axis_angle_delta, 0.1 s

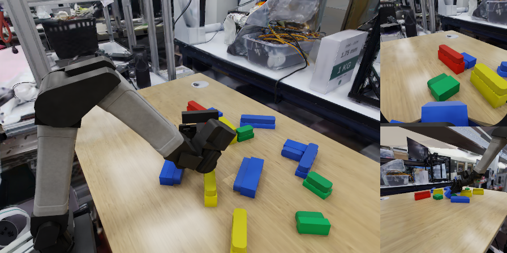R 416 120 53, 36 90 -24, 93 -37 -1, 60. Camera 161 -406 514, 34 76 -55, 90 -43 -5

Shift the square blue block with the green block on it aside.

position: 0.1 -0.1 0.2; rotation: -0.81 0.30 -0.51 0.7; gripper: 1.8
